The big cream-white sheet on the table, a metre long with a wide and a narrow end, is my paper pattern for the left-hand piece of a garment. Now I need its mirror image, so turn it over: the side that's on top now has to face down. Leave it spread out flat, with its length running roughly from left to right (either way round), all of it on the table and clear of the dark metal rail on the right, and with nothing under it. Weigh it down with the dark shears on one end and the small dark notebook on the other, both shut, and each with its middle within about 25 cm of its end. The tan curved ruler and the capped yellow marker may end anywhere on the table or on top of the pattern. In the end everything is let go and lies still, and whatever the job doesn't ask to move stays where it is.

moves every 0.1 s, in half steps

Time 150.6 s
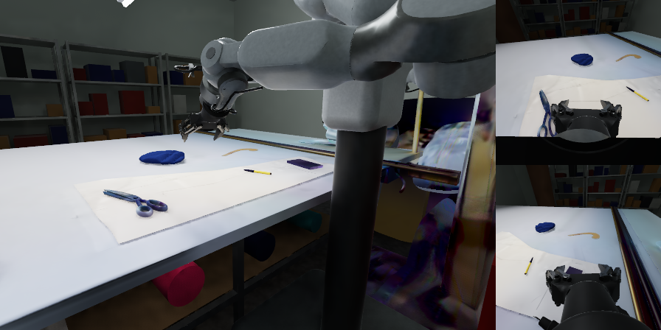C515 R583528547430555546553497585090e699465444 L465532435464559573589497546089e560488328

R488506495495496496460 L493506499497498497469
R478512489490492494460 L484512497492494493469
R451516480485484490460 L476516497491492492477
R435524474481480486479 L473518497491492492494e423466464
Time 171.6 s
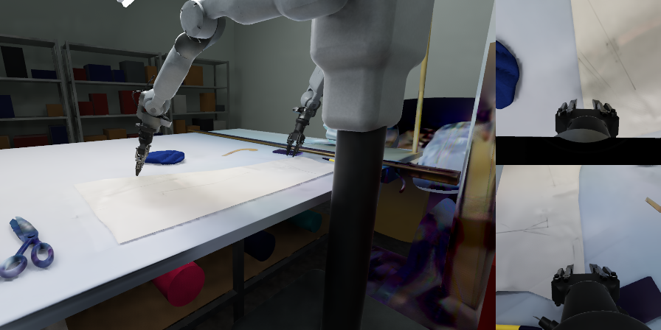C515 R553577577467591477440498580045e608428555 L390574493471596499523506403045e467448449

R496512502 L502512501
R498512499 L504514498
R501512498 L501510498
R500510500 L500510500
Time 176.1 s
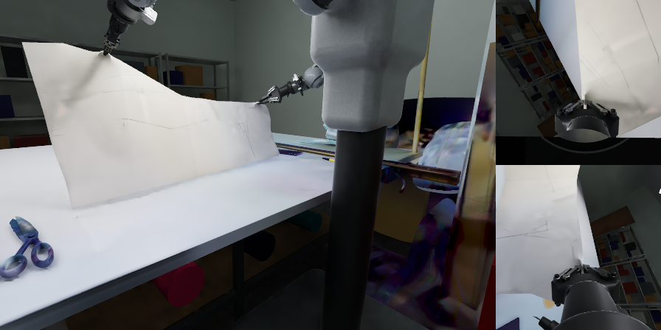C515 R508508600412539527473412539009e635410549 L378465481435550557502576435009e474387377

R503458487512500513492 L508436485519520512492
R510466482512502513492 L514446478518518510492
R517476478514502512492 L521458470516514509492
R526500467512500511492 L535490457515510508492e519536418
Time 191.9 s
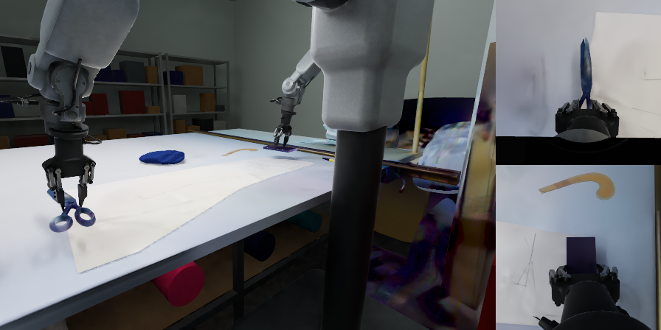C515 R538567581485598513562499578080e608419553 L399564387480597514564502577034e474440340

R439502372500498500490 L543492581500508497490
R451524395 L543496581501506496490
R465544419 L543498581502508494490
R484550454e482552508 L534510564501508496490e478492528
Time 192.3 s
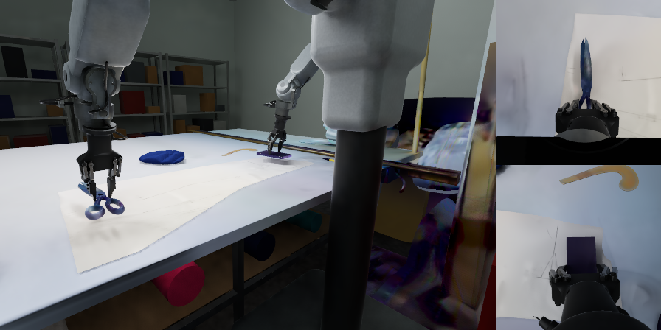C515 R528572561485598514562499578080e599422552 L410564403485598515567499574034e470437345

R491548476e498554511 L526520552e475490534
R497536495 L516530533
R502524501 L510534525501504498490
R497508503500502500514 L502532513e464472562
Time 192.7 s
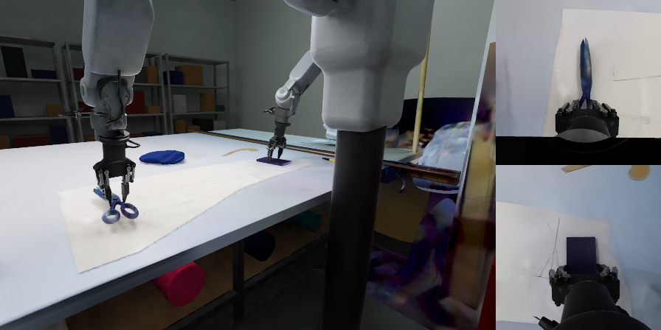C515 R528579558485598513562499579080e598429553 L414570409486598516568498573034e465435352

R496500502500502500510e512514505 L495528506e470476559
R496500502500500500509e516516506 L493520502
L496516499
L493504505502500501522
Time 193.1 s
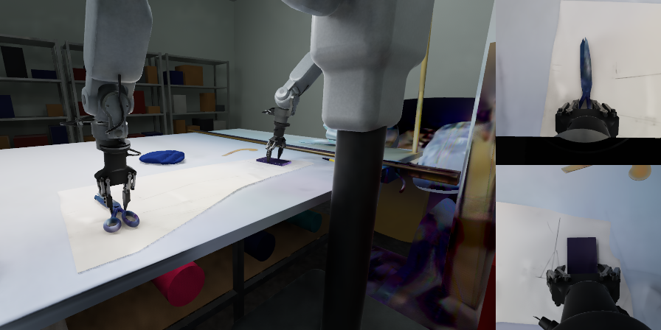C515 R527579558485598513562499578088e600431554 L414575408487598515568498573034e461432360

L492498509502500501522e490484526
L495498506502500501520e492484525
L497498500499502502506
hold
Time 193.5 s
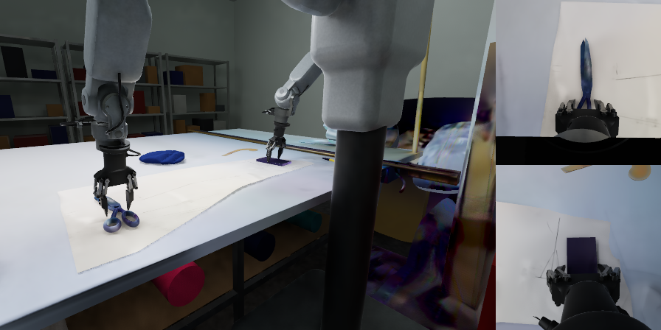C515 R527579558485598513562499578088e600431554 L413576408486598516568498573054e459430363

L498496506
L498496506
hold
hold
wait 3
